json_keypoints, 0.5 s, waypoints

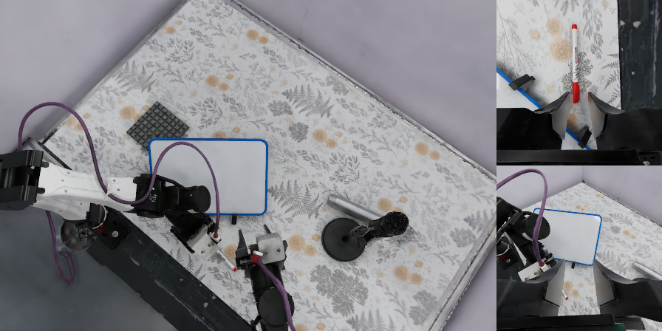R 209 -71 254, 61 77 -19, 78 -63 -4, 43. L 138 37 41, -8 -64 -76, -99 10 2, 33. Camera 112 -133 1086, 23 18 -96, 63 -78 0
{"right": {"points": [135.9, -163.2, 277.2, 184.9, -51.3, 255.3, 234.0, -91.2, 252.7]}, "left": {"points": [147.1, 114.0, 132.8, 111.1, 39.7, 41.7, 164.0, 34.4, 40.7]}}

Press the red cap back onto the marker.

{"right": {"points": [135.4, -163.0, 276.0, 183.9, -50.7, 254.8, 233.5, -90.4, 253.0]}, "left": {"points": [148.6, 131.2, 180.4, 113.3, 56.2, 89.6, 166.5, 51.1, 88.8]}}
